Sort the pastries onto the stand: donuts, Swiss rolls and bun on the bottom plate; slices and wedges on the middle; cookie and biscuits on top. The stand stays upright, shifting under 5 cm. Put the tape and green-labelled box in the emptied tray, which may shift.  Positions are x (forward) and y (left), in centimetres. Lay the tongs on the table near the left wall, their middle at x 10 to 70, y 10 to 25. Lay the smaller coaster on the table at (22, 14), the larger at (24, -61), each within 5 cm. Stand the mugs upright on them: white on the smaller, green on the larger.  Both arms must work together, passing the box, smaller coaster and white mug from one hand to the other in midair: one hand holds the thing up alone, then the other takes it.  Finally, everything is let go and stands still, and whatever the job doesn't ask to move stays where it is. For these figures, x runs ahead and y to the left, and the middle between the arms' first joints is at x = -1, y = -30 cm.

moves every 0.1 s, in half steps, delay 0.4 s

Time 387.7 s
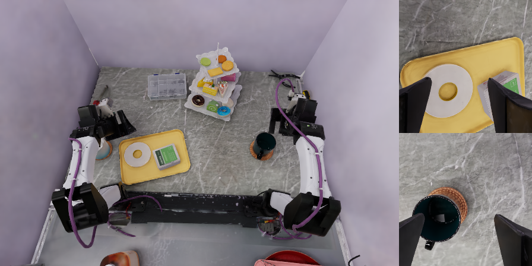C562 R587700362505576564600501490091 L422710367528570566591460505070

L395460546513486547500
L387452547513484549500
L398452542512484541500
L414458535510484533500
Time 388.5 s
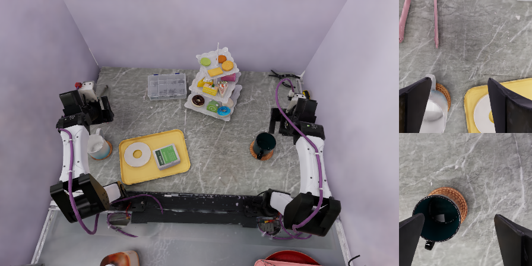C562 R587700362505576564600501490091 L399696378498565576599492509070

L477502509502492508500
L477502511502492508500
L479502509502494506500
L484504507
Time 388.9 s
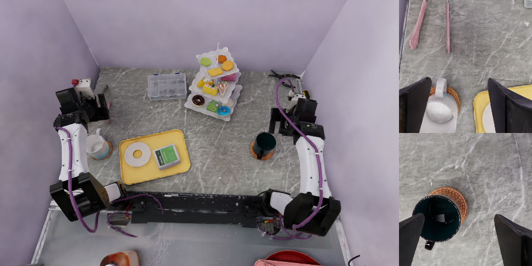C562 R587700362505576564600501490091 L398695379496564577599495509070

L492504502
hold
hold
L504502498
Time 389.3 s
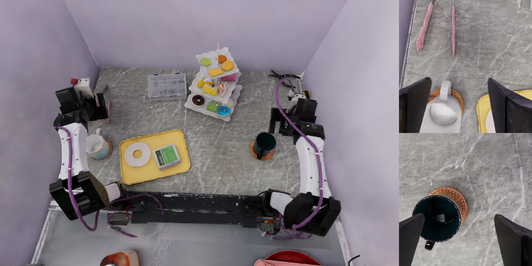C562 R587700362505576564600501490091 L395695380492563577599498512070

L504502498
L504504498
L504504498
L504504498
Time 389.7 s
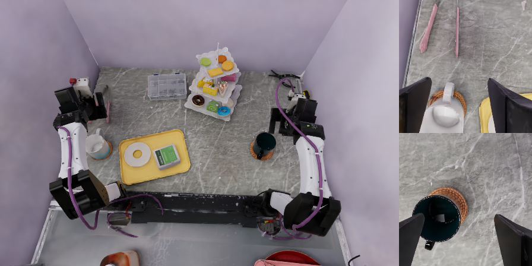C562 R587700362505576564600501490091 L394695380491563577599499513070

L504504498
L502504496
L502504496
L502504496
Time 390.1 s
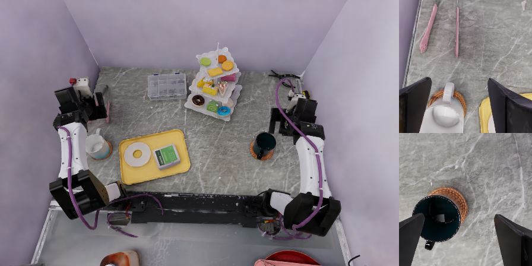C562 R587700362505576564600501490091 L394695380491563577599499513070

L502504498
L502504498
L502504498
L502504498
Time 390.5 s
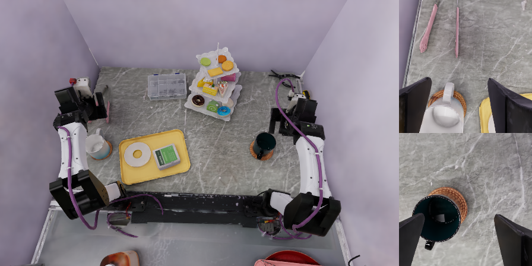C562 R587700362505576564600501490091 L394695380491563577599499513070

L502504498
L502502498
hold
hold
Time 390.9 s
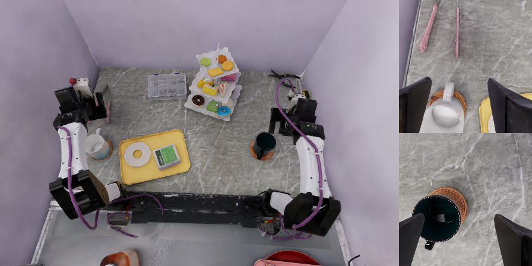C562 R587700362505576564600501490091 L394695380491563577599499513070

done
